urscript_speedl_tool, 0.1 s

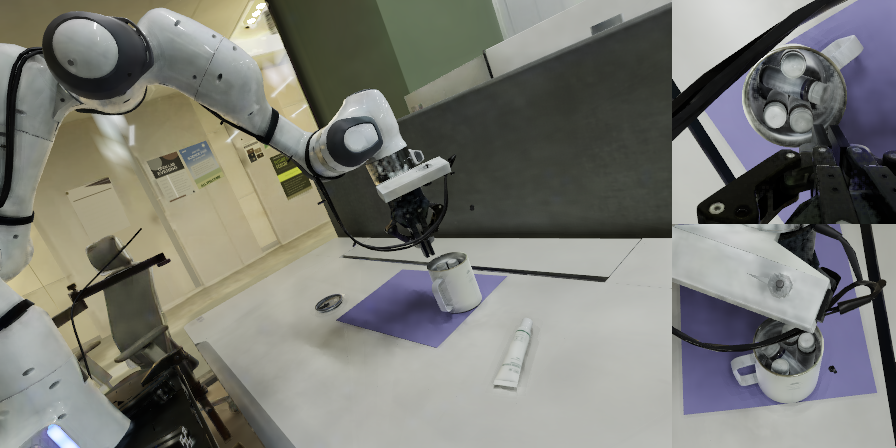R 94 275 750, 4 100 -2, -99 3 -10, 8. Camera 407, -8 19 98, 92 39 0

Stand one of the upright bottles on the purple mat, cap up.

speedl(in_tool([0.054, -0.048, 0.014, 0.00, 0.00, 0.00]), a=5)
rq_move(230)
